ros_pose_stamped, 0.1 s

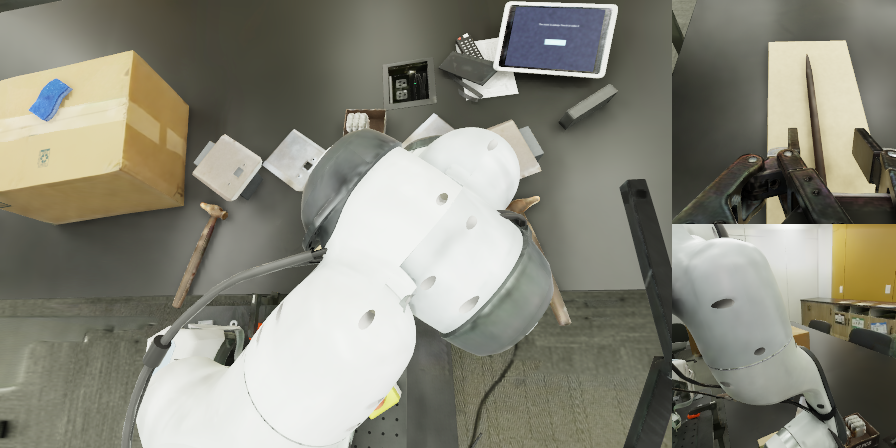R 387 -73 38, 0 77 -63, 100 0 0, 44. Camera 147 -203 954, 28 20 -94, 3 -98 -20
pose: {position: {x: 0.3874, y: -0.0730, z: 0.0382}, orientation: {x: -0.641, y: -0.638, z: -0.303, w: 0.302}}
gripper: {position: 0.0442}

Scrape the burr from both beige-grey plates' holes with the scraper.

pose: {position: {x: 0.3856, y: -0.0759, z: 0.0276}, orientation: {x: -0.626, y: -0.644, z: -0.305, w: 0.318}}
gripper: {position: 0.0438}
